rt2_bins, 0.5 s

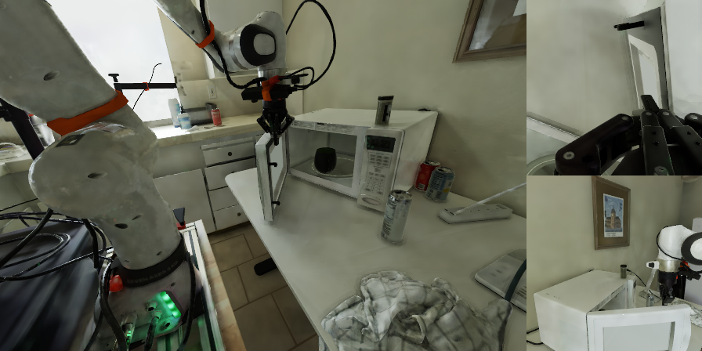R 405 204 289, -1 0 -100, -64 77 0, 0. Camera 96 -384 469, 35 84 -42, 90 -42 -9

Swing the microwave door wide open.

0 76 218 128 128 128 175 255
